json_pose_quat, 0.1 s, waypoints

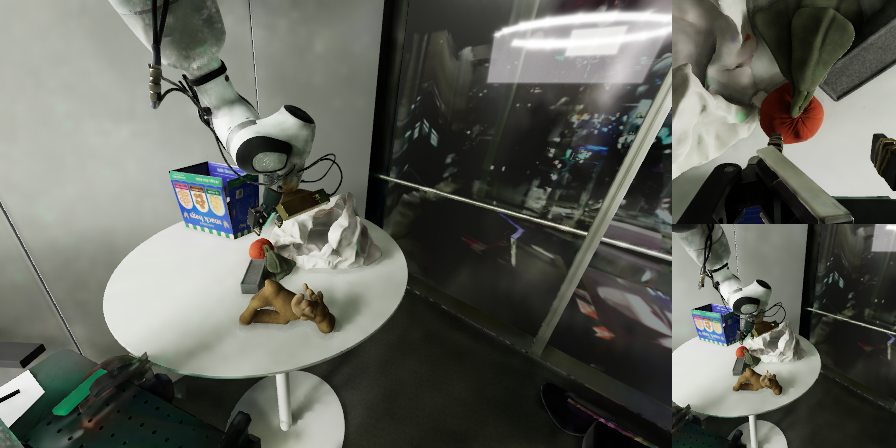R 599 119 143, 13 40 -91, -95 31 0, 63. Camera 35 -314 500, 83 33 -44, 39 -92 4
{"arm": {"position": [0.599, 0.119, 0.143], "rotation": [0.173, -0.575, 0.790, 0.127], "gripper": 0.063}}

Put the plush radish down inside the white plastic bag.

{"arm": {"position": [0.605, 0.118, 0.134], "rotation": [0.174, -0.567, 0.796, 0.125], "gripper": 0.062}}
